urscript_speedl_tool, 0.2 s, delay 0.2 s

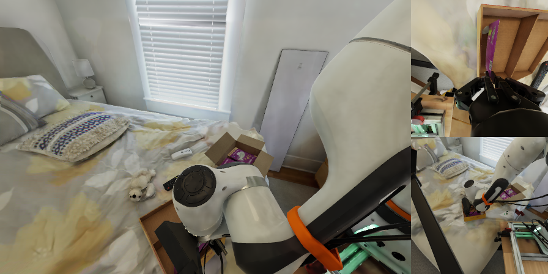R 23 529 215, 10 98 18, -65 -8 76, 13. Camera 624, 2 56 83, 100 -4 0

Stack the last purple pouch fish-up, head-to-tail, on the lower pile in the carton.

speedl(in_tool([-0.112, 0.025, -0.194, 0.06, 0.11, -0.28]), a=5)
rq_move(255)
